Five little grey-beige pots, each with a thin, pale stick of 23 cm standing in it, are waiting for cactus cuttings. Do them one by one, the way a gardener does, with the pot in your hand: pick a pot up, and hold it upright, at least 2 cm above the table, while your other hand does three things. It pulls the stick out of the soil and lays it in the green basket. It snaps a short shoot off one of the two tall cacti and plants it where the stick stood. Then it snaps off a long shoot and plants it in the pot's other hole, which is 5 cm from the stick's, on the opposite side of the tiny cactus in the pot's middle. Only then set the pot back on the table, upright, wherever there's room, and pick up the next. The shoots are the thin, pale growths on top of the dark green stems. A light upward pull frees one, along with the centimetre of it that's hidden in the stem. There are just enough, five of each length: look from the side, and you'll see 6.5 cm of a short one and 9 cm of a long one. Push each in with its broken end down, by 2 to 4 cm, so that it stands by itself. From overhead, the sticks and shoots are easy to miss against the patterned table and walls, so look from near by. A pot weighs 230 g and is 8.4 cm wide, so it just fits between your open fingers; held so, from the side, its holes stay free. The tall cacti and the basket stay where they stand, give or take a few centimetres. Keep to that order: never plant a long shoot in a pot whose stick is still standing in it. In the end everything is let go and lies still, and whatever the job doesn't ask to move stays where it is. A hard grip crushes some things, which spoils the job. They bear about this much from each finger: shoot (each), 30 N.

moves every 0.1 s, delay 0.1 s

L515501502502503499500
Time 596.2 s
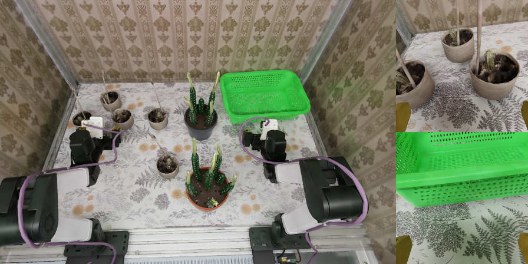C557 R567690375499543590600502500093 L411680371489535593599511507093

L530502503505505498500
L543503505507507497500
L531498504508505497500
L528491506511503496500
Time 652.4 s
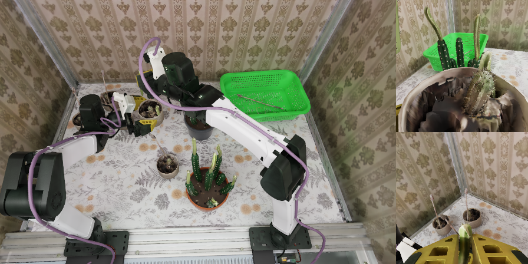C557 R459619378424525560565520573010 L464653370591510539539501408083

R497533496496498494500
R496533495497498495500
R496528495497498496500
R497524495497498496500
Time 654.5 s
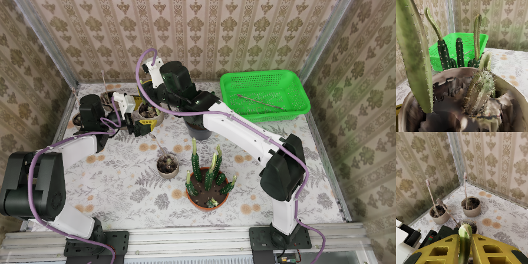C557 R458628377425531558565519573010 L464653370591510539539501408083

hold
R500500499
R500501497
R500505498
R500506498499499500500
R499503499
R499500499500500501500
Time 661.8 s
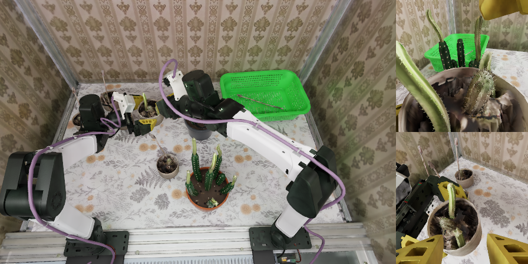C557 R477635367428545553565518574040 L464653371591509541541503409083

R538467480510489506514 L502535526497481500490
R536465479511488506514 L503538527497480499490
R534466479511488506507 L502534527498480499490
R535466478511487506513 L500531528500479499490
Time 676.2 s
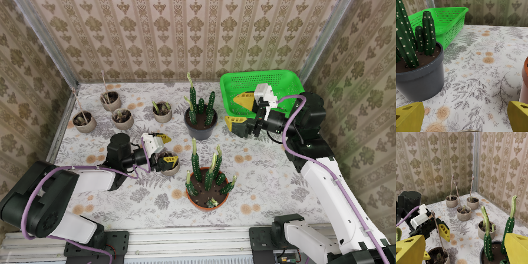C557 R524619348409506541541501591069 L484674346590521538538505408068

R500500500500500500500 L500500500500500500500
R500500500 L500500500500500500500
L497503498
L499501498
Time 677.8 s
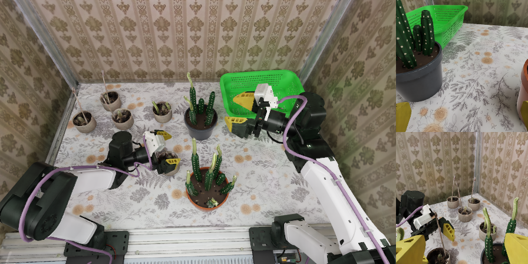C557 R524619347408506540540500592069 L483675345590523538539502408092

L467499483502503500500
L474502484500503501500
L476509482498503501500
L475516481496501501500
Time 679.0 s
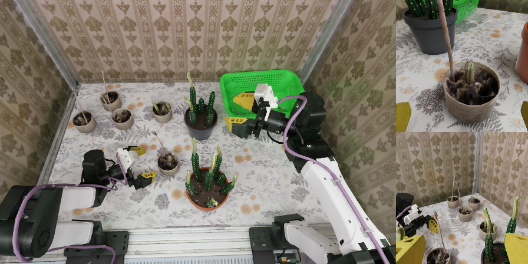C557 R524619347408506540540500592069 L461685336584527548550497414092

L491510495498498500500
L493506496
L494507495499499499500
L495508495
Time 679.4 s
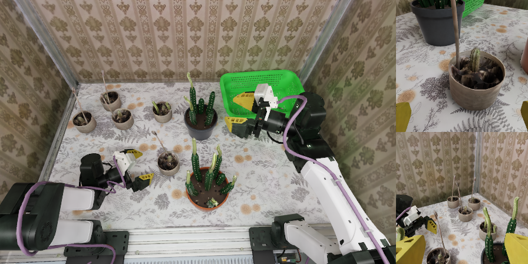C557 R524619347408506540540500592069 L458689336581528552555495417092

L496507494499500499500
L495505496499500499500
L497503496
L499502496
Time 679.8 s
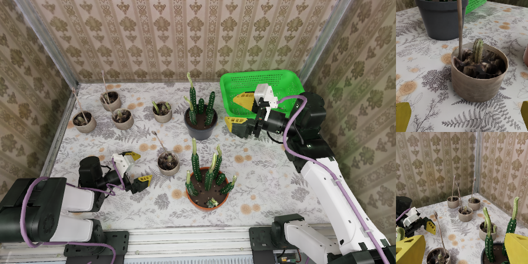C557 R524619347408506540540500592069 L456691335579529554557494418092

L501502496
L501501496
L501501496
L501501496
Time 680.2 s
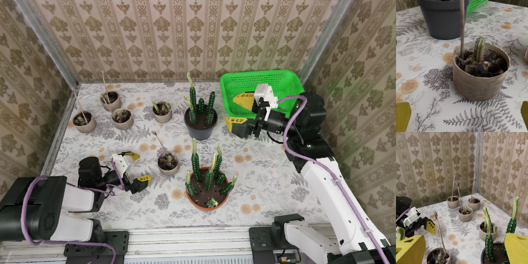C557 R524619347408506540540500592069 L455691335579528554557494418092

L501501496
L501502497
L500502498
L500502498
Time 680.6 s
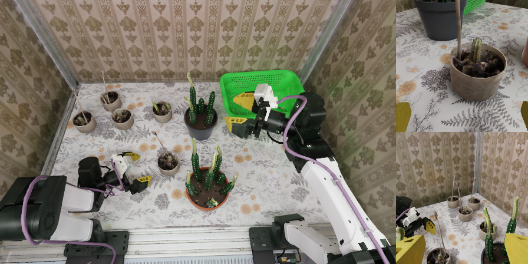C557 R524619347408506540540500592069 L456691334581528552556494417092

hold
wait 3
L514501505506506500500
L528502510512512500500
L537506515513515500500
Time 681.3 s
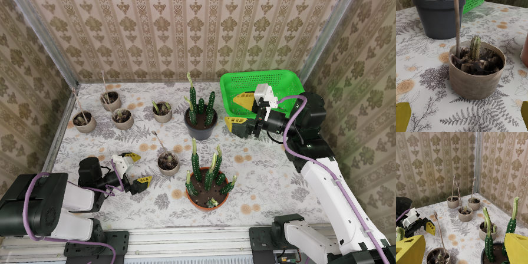C557 R524619347409506540540500592069 L457694333582528550554493416092

L536501522515514499500
L525489524518509498500
L522492518512507498500
L521495512507507499500
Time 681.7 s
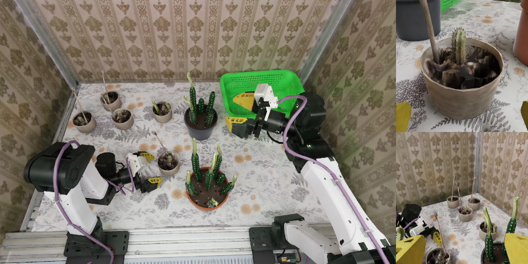C557 R524619347409506540540500592069 L467699337588527539541496409092

L521497510504507499500
L519498509503506500500
L517501506501505500500
L515503505500505500500
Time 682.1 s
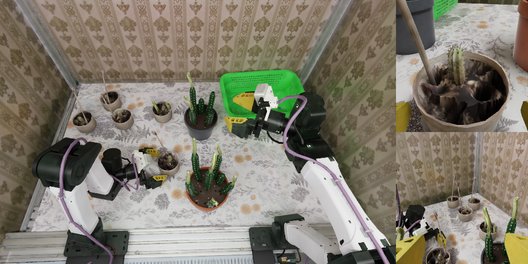C557 R524619347409506540540500592069 L472697339591524534535500406092

L514504505499504500500
L513504505499504500500
L512502504499504500500
L509502506
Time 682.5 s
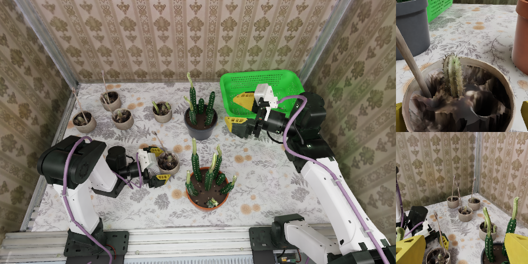C557 R524619347409506540540500592069 L475698340592524531532500405092

L507501507500502500500
L506501506
L505502504
L505502503
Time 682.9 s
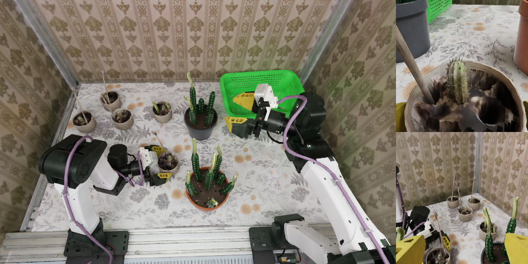C557 R524619347409506540540500592069 L476698341592524530531500405092

L505502503
L505501503
L505501503
L504501502
L503501500
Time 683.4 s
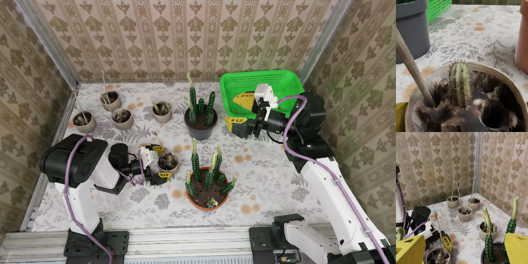C557 R524619347409506540540500592069 L476698342593524529530500405092

L501501500
hold
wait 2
L500500501500499500491
L500500501500499500491
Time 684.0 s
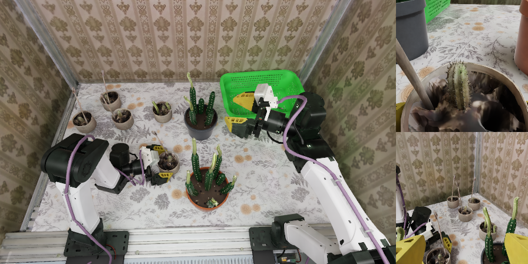C557 R524619347409506540540500592069 L477698342593524528529500404091

L500500501500499500482
L500500500500499500482
L500500500500499500483
L500500500500499500491
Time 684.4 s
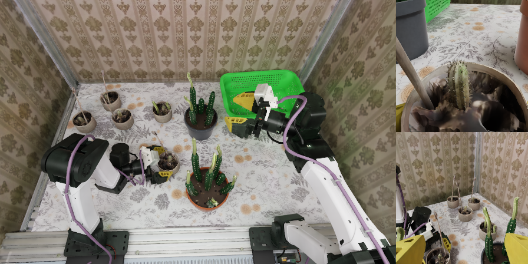C557 R524619347409506540540500592069 L477699342593524528529500404083

L500500500500500500491
R497495486501504501500 L500490501500500500491
R495491473501509501500 L500480501
R494490466501511501500 L500474501
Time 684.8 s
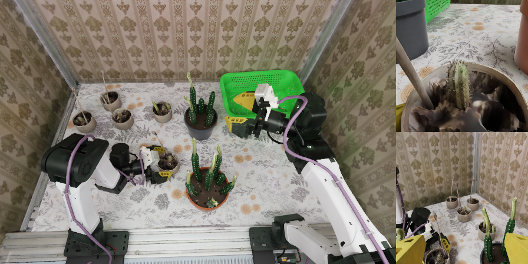C557 R524617345409505542542499591069 L477698342593525528529499404083

R497499479499509501500 L501464502
R501513500494508500500 L503458503504501499490
R502522512491506499500 L510453506504503499490
R500524512491504498500 L517450509504506499490
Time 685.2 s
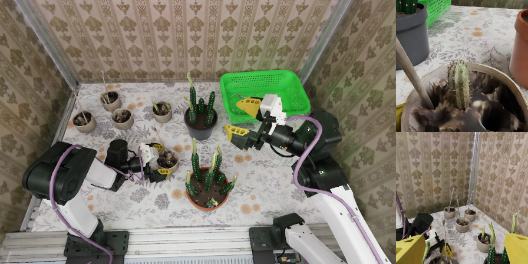C557 R523609335412499548548493588069 L477691341592526528529498404083

R499520509493502499500 L516458509503505499490
R498518507494501499500 L517459508502506499490
R498514505495500499500 L518459506501507499490
R499507503 L517459506503507499490
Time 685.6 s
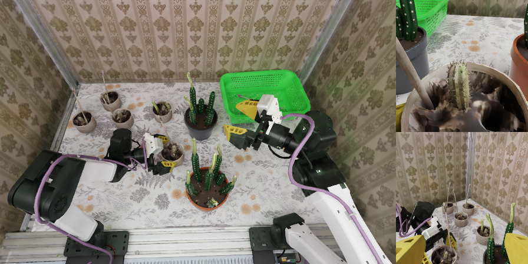C557 R524613337413502550550497587069 L482682344594526524525498403083

L519451507505508498490
L520448506505509497490
L518452504505509497490
L518449502506509496490
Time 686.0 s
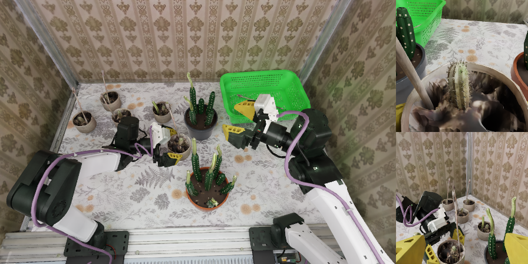C557 R523616339414505550550500586069 L489674348595528517519496402083

L517451499505510497490
L517451499505510496490
L512458498506509496490
L509464497505508496490
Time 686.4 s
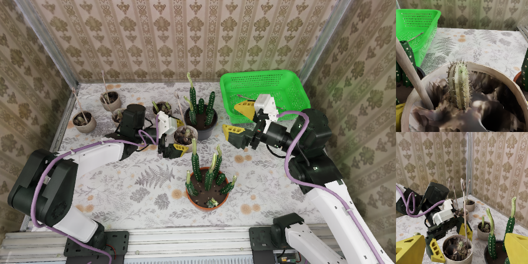C557 R523616339414505550550500586069 L495665351595527512513497401083

L508469496503507497490
L509467497504508496490
L509468498505507496490
L507472498504507496490
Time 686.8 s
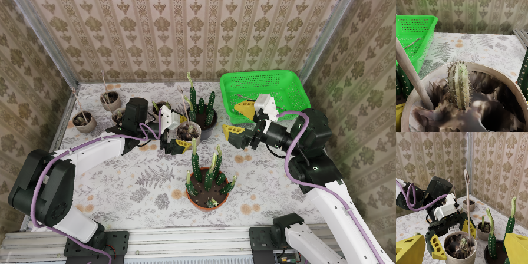C557 R523616339414505550550500586069 L497660351596527509510497401083

L507475497504507497490
L506476497504507497490
L506475497504506496490
L506475497504506496490
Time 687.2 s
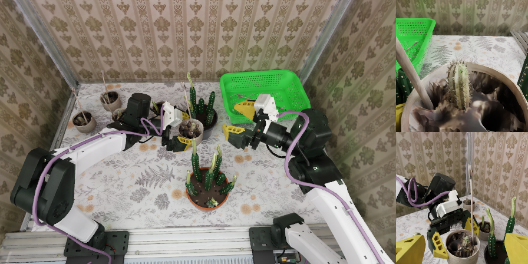C557 R523616339414505550550500586069 L499657352596528507508497400083

L505477497504506496490
L503478497504505496490
L502480497504505496490
L501480496504505495490
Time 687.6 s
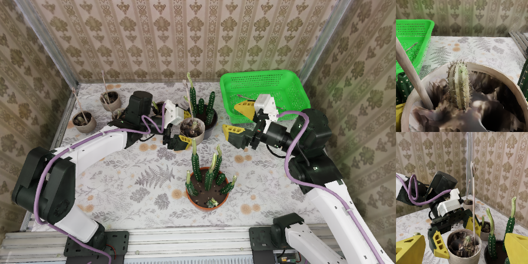C557 R523616339414505550550500586069 L500656352596528505507496400083

L501480497505505495490
L501479497505505495490
L501481498505504496490
L500486499504502497490
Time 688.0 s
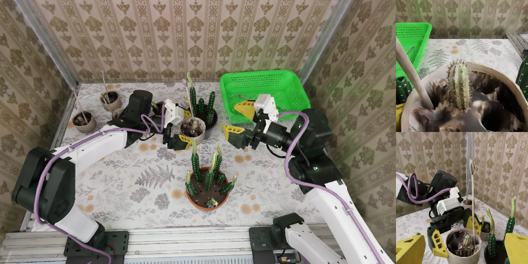C557 R523616339414505550550500586069 L500654352596526503504498400083

L499492499
L498495499
L498496500
L499496500
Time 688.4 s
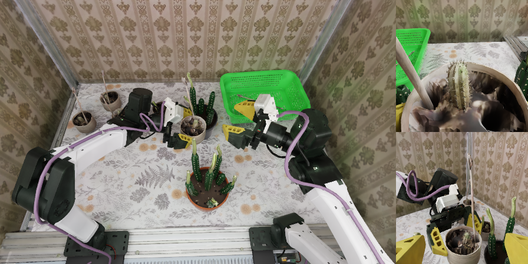C557 R523616339414505550550500587069 L501652351597525501502499400083

L499496499
L499496499
L499496499
L499497499
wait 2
L500502501
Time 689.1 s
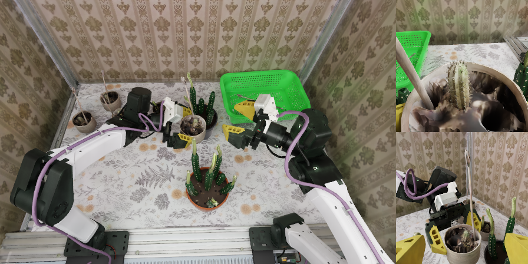C557 R523616339414505550550500587069 L501651351597524502502500400083

L500503501
L500502501
L500503501
L500502501
L500503501
L500503501
L500503501
L500503501
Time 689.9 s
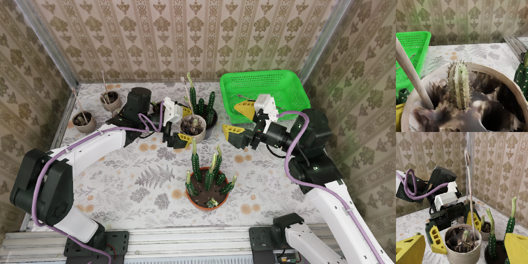C557 R523616339414505550550500587069 L501651351597524502502501400083

L500502501
L500502501
R489496510503501501495
R479492521506503502495
R473489530508505502490
R471490538507507502490
R471487540508508502490
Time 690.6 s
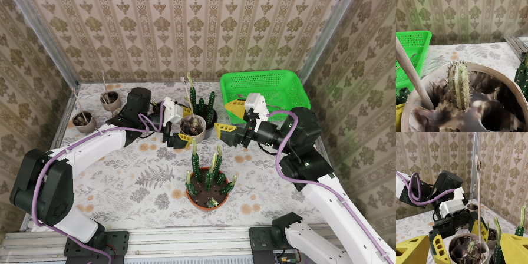C557 R516616341412503547547498588059 L501651351597524502502501400083

R474479535510507503490
R473469533513506504490
R471467533513506505490
R471472533511505505490
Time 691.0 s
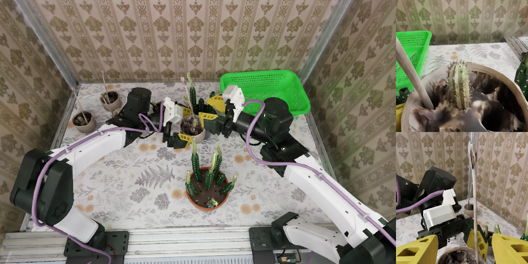C557 R505619350412504548548497588044 L501651351597524502502501400083

R473479529508505504490
R476481526506505503493
R480481520505503502500
R484483515505502502500
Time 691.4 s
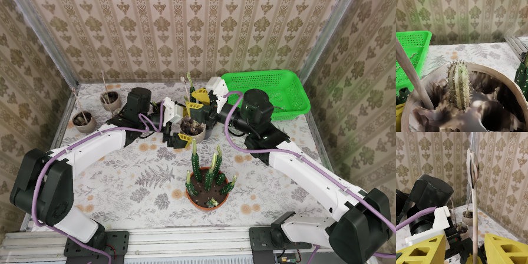C557 R495618356412502548547495588032 L501651351597524502502501400083

R491485512505503502495
R494487509504503502495
R496485509504504502490
R497485509504504502490
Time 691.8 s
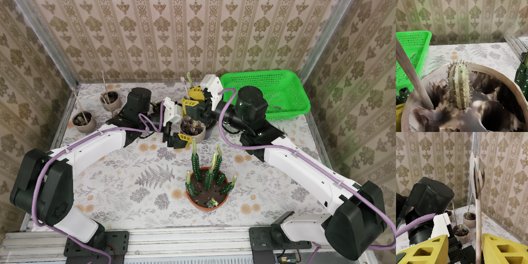C557 R493618357412502547547495588026 L501651351597524502502501400083

R497485509504504502490
R497485509504503502490
R498488507504502502491
R499493505503502501494
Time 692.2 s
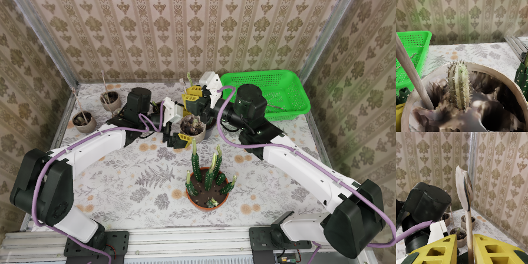C557 R492616358413500549549494587011 L501651351597524502502501400083

R500497502502501501495
R500498501501500500495
R499499499
R498499498
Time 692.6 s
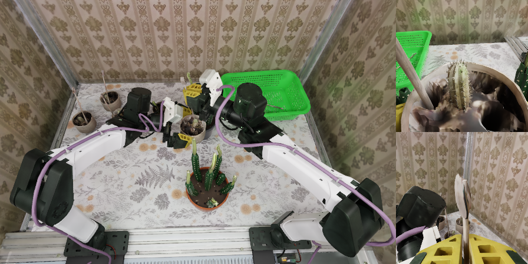C557 R493614360414499551551491586004 L501651351597524502502501400083

R498499498
R499499498499499501505
R498486498
R497473498
R496463497
R497464497497499499500
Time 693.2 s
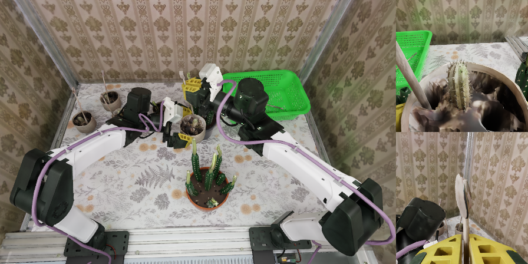C557 R492609360414496551551490586004 L501651351597524503503501400083

R503483505495502494500
R510503515494504488500
R517531524494507483500
R524547529495508481500
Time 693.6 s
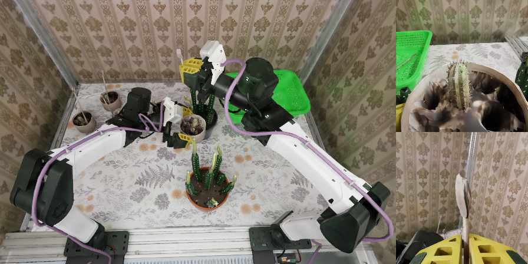C557 R492592360414491550551487585004 L501651351597524503503501400083

R528556531497509480500
R521549522497506483500
R519552521497505483500
R521556522497505482500
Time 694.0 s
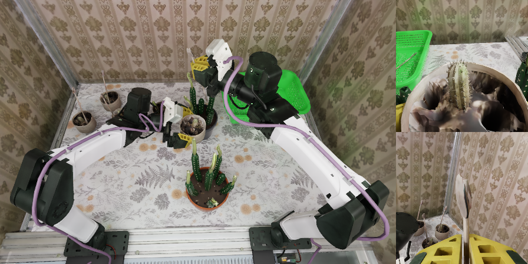C557 R499598368418500558556478580004 L501651351597524503503501400083

R527561527497506480500
R522556521495504483500
R521555519495504483500
R522556519496503483500
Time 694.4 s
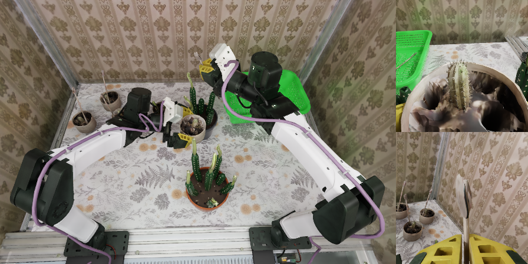C557 R505606376423508563558469575004 L501651351597524503503501400083

R527559523496504481500
R523555518494504484500
R523555517494503484500
R524554517495503484500
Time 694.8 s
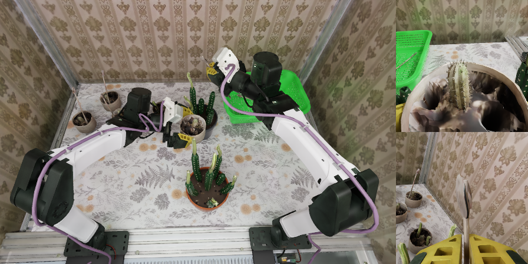C557 R510613382427514567558461572004 L501651351597524503503501400083

R530558522495504482500
R524554516493503485500
R524555515493503485500
R526553515494503484500
